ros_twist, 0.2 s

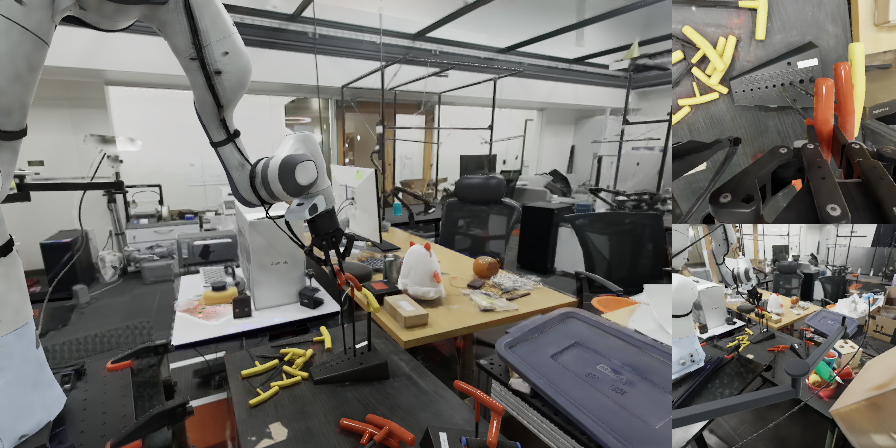R 607 60 290, 26 -6 -96, 88 -41 26, 17. Camera 162 -579 570, 56 81 -20, 82 -57 -2

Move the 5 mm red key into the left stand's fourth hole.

twist: {linear: {x: 0.012, y: 0.005, z: -0.016}, angular: {x: 0.00, y: 0.00, z: 0.00}}
gripper: {position: 0.000}
